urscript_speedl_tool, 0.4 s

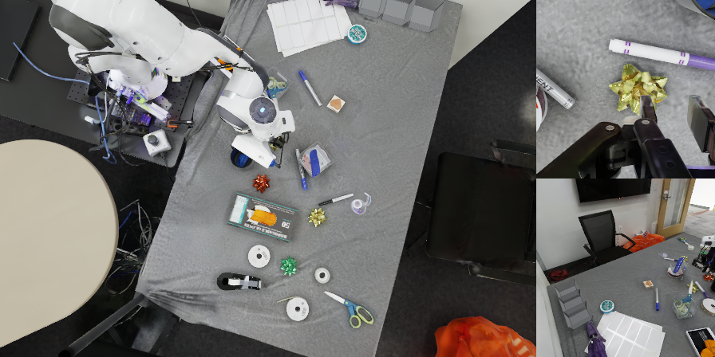R -9 1171 283, 3 100 2, -82 1 57, 30. Camera 1312, 0 99 12, 100 0 0

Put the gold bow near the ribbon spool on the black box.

speedl(in_tool([-0.035, -0.016, 0.004, -0.01, -0.01, 0.08]), a=5)
rq_move(169)
